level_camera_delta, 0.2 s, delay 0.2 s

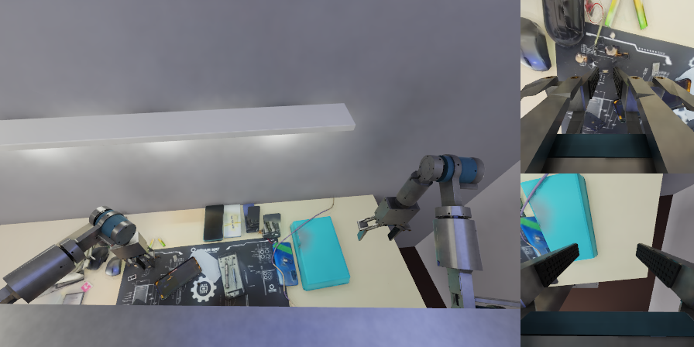R 389 766 357, 1 100 -1, 100 -1 0, 92. L -403 935 323, 0 100 0, 95 0 31, 25. Base. Camera 958, 1 77 64, 100 -2 0

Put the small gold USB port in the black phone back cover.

R500500500500500500500 L500505500500500500502 B500500500
